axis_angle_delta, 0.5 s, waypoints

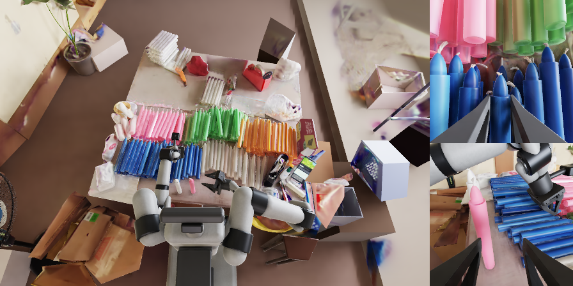R 292 -25 155, 28 94 -18, 96 -29 -3, 47. L 509 134 51, 52 -14 -84, -11 -99 10, 22. Camera -158 -49 1376, 48 -2 -88, 0 -100 2

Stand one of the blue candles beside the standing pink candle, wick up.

right position: 6.2 2.1 2.0; rotation: 0.92 0.36 0.14 18.9; gripper: 4.8
left position: -0.6 -1.3 9.9; rotation: -0.27 -0.69 -0.68 13.2; gripper: 1.1
